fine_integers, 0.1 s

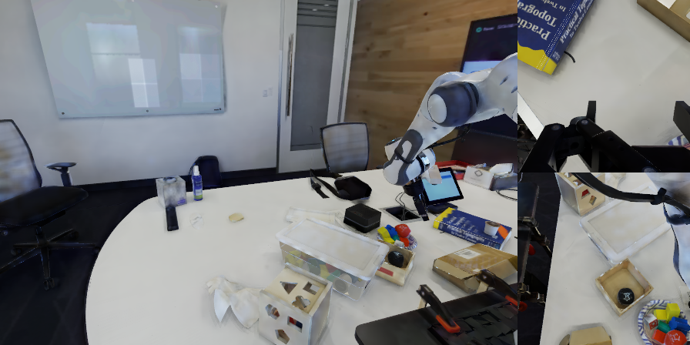R 586 -343 120, -26 -44 -86, -75 66 -12, 77. Camera -151 621 662, 89 -29 -35, -30 -95 1
58639,-34309,11970,10632,-24524,4392,7725

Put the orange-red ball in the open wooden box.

58345,-29926,12342,9375,-26052,3013,7679
